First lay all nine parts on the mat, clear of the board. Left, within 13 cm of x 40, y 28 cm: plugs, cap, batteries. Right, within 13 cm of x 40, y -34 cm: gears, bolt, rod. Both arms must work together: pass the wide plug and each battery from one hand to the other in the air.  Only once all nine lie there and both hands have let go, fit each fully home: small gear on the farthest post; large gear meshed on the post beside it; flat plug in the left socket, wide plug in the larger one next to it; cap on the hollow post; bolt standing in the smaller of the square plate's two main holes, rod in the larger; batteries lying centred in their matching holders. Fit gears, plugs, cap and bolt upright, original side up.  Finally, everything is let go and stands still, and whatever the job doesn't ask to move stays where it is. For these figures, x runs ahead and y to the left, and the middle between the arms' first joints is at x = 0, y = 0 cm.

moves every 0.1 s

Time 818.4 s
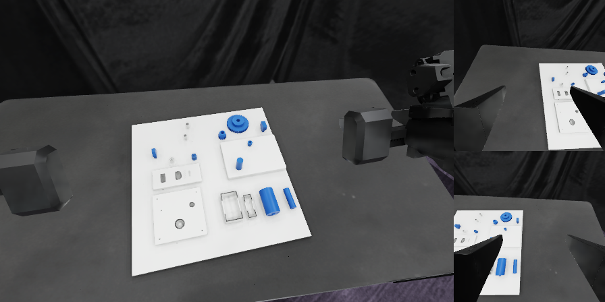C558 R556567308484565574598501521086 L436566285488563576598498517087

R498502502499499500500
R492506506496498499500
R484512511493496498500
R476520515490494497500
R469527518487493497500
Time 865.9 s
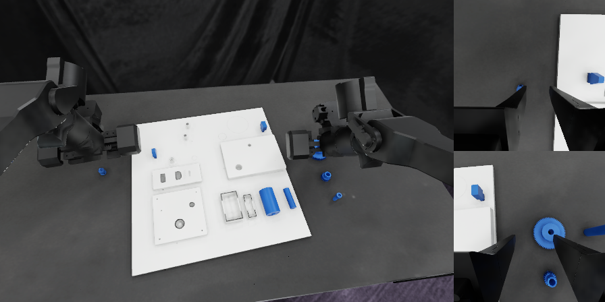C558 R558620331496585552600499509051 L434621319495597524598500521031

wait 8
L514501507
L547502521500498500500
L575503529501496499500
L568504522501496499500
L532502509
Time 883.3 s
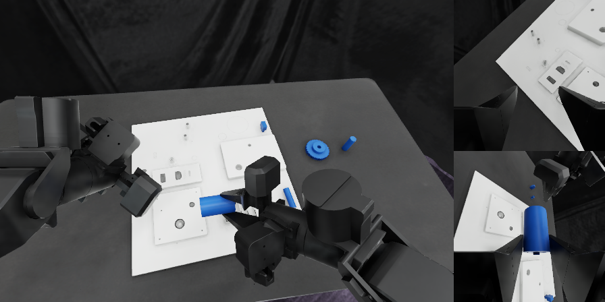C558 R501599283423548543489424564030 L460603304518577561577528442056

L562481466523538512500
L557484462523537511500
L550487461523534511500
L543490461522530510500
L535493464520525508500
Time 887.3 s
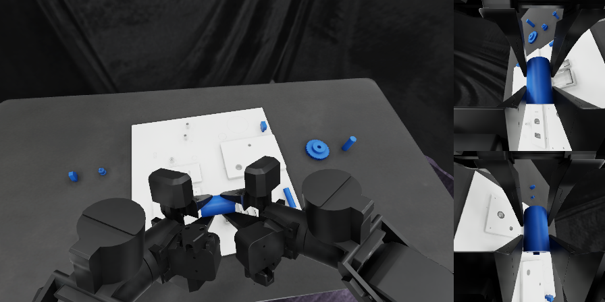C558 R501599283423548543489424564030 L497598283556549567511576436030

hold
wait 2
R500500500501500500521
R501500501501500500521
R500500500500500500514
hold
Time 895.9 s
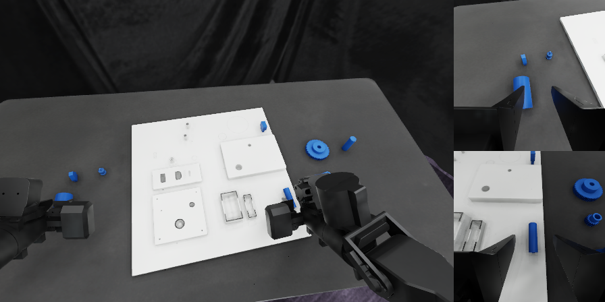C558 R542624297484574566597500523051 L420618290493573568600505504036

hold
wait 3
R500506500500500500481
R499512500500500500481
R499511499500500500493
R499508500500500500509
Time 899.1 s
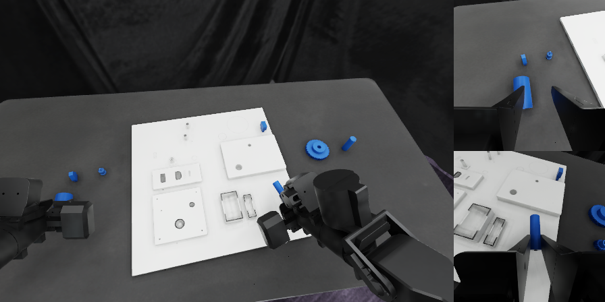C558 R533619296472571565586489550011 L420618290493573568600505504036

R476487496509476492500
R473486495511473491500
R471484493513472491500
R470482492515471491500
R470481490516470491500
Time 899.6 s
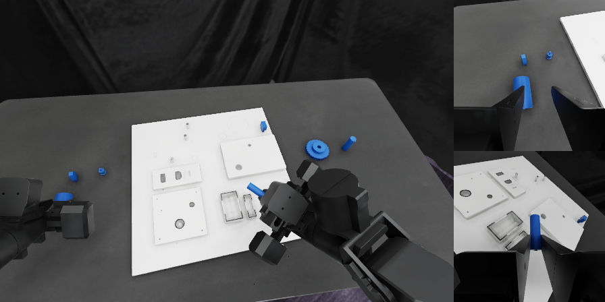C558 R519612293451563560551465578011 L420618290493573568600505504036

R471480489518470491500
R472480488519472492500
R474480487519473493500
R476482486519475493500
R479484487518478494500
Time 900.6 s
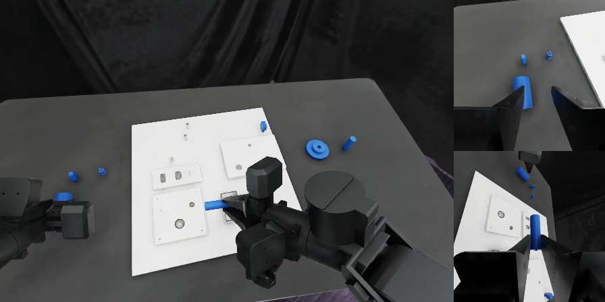C558 R501598282424548544489424564011 L420618290493573568600505504036

hold
hold
hold
hold
L504499501500502501500
L515494504502508504500
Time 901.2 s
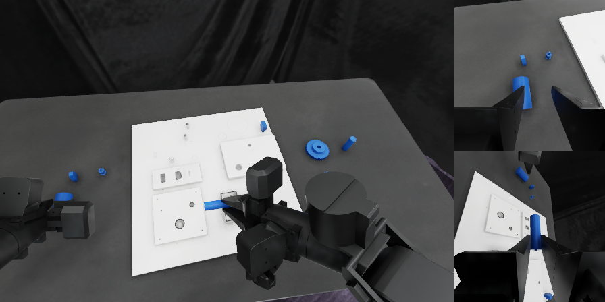C558 R501598282424547544489423563011 L420618290493573568600506503036

L530489507503516508500
L544485508505524512500
L557482506507530515500
L567480502509535517500
L572477497511537518500
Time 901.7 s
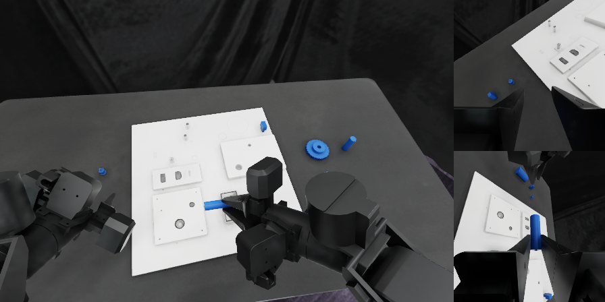C558 R501598282424547544489423563011 L447608293513565575585531458036

L574476491514539519500
L574477484515539519500
L570479478516537518500
L563480475516534516500
L554483474516530513500
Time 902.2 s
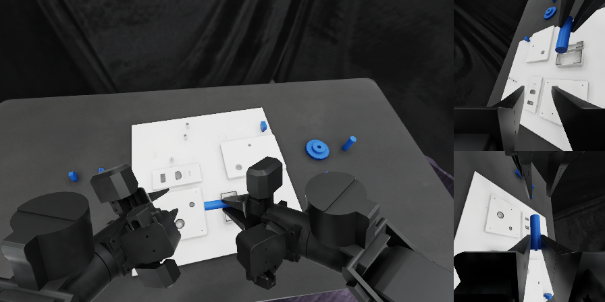C558 R501598282424547544489423563011 L482597284544553572532566432036

L543486475514524510500
L532490479511518508500
L518494488507511505500
L507498495503505502500
L501501499
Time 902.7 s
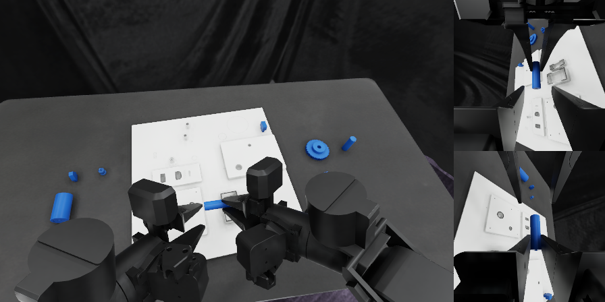C558 R501598282424547544489423563011 L493593277556548568510577437036

hold
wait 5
L502501502
L504503504
L504502505
L503502505
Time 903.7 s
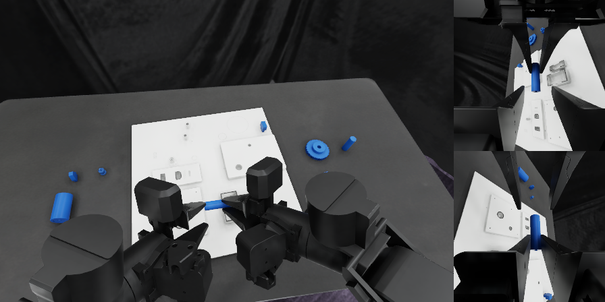C558 R501598282424547544489423563011 L494594278556548567510577437036

L503501504
L502501503
L502501503
L502501504
L503501504
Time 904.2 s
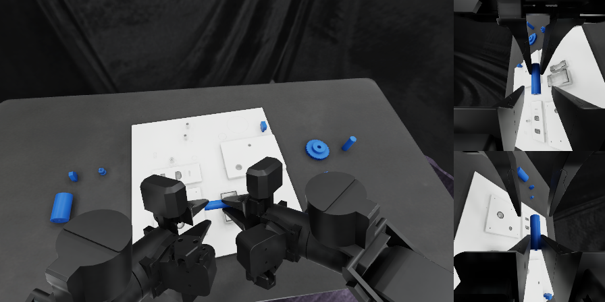C558 R501598282424547544489423563011 L495596280556548567510577437036

L502500503
L502501503
L503501503
L502501504
L502501503
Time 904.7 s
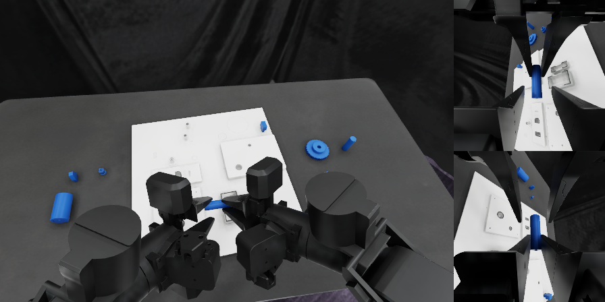C558 R501598282424547544489423563011 L497597281556548567510577437036

L502500503
L502500503
L502501503
L501500502500499500472
L500499501500499500472
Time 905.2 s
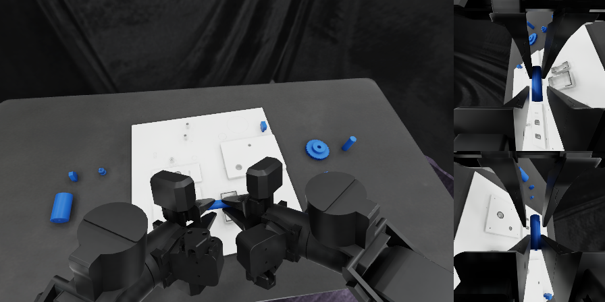C558 R501598282424547544489423563011 L498597282556548568510577437017

L500499501500499500485
hold
hold
hold
hold
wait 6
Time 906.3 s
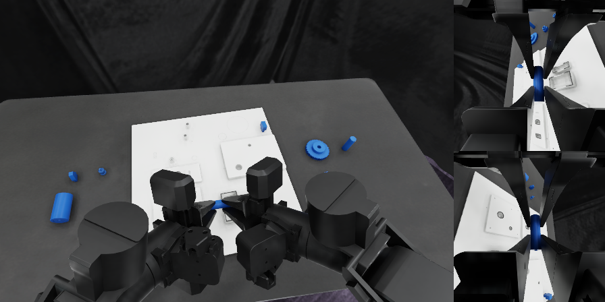C558 R501598282424547544489423563011 L498597282555548568511577437011

R500501500500500499521
R500500500500500499521
R500500500500500500514
R500501500
hold
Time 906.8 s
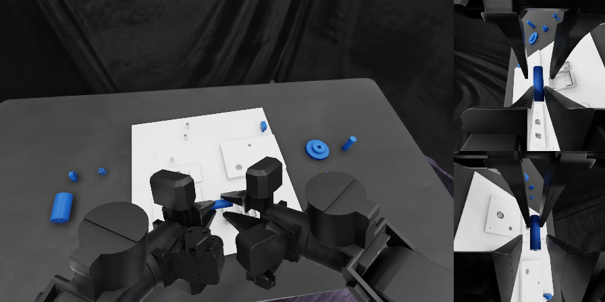C558 R501598282424547544489423563032 L498597282555548568511577437011

hold
hold
R510480491
R519460482
R514469487
R504490495
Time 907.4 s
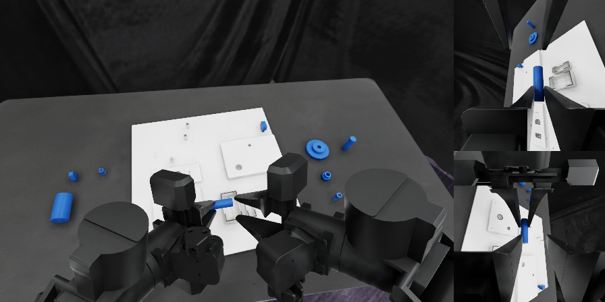C558 R506588278424547544489423563032 L498597282555548568511577437011

hold
hold
hold
L498501501499499499500
L493504504497496498500
L485507509494490495500
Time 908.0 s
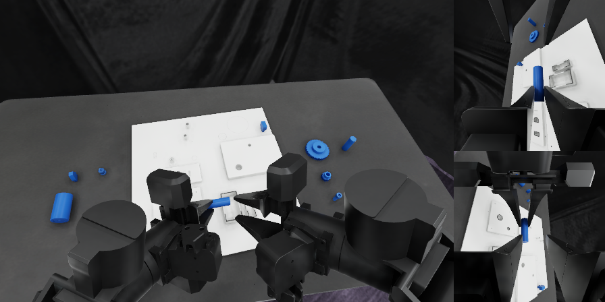C558 R506588278424547544489423563032 L496598283554549569515575435011

L478511513491485493500
L471515515488480491500
L464518517486476489500
L459519518486473487500
L455520516486471485500
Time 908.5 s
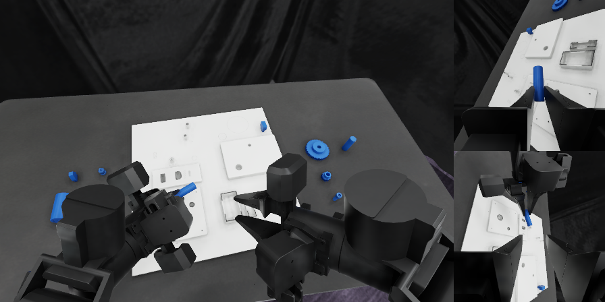C558 R506588278424547544489423563032 L481605290537556574548557433011

L451522514486469484500
L449523511487467483500
L448523508488466483500
L448522505489466484500
L451521502491467484500
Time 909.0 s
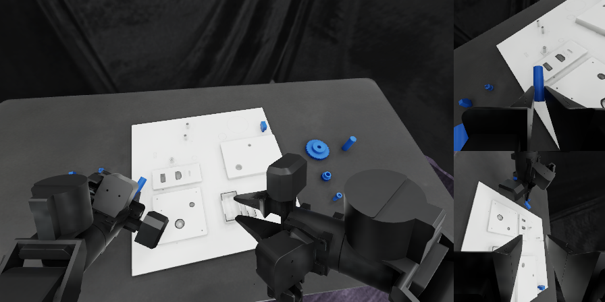C558 R506588278424547544489423563032 L456617296510566574591525466011

L454520499493469485500
L458518496495472487500
L463515495496475489500
L470513495497479491500
L479509496498485493500
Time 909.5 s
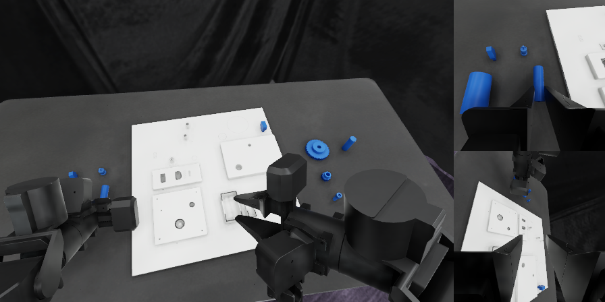C558 R506588278424547544489423563032 L435626293490573567599502513011

L487505497498491496500
L495501500499497499500
hold
hold
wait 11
L499506500
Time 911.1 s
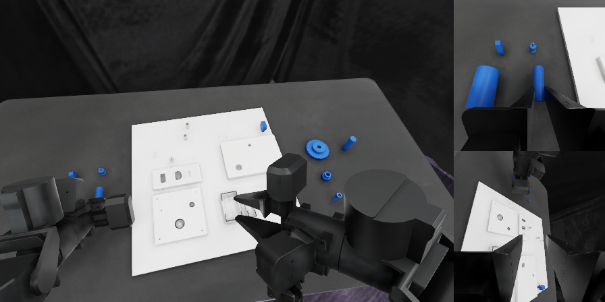C558 R506588278424547544489423563032 L433627293488574566598500518011

L499513499
L500512499
L500509499
L500508500
L499506500
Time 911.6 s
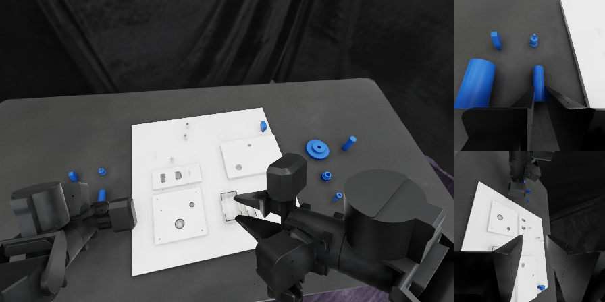C558 R506588278424547544489423563032 L432631293488574566598500519011

L501505500
L500503499500500500522
L500503498499500500522
L501503498499500500514
hold
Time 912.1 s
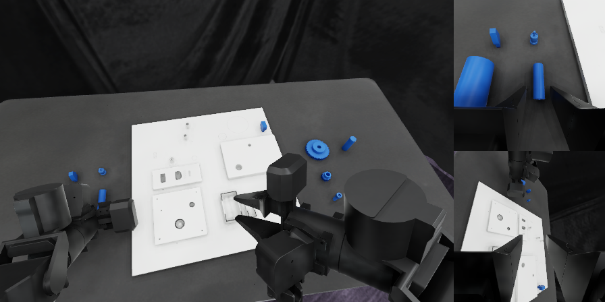C558 R506588278424547544489423563032 L432632293488575566598500518032

hold
hold
hold
L500492500
L500483500
L510474502501508503500
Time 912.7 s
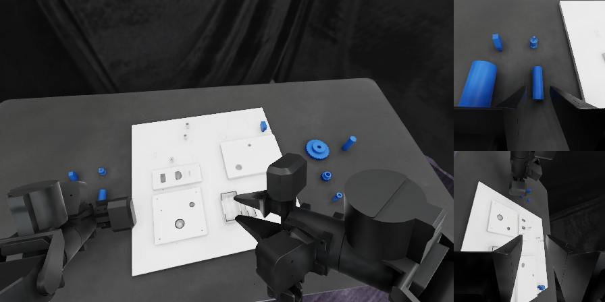C558 R506588278424547544489423563032 L433628293488575566598501517032

L521471503502515506500
L515481502502511505500
L505493501501504501500
hold
hold
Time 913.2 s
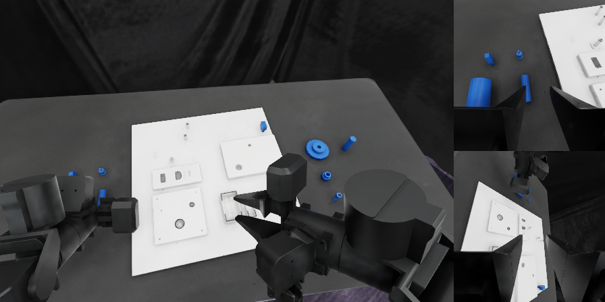C558 R506588278424547544489423563032 L437622293493573568600505505032

hold
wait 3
R499500502499500500500
R500502508497504501500
R500502517495508503500
R501504525492512504500
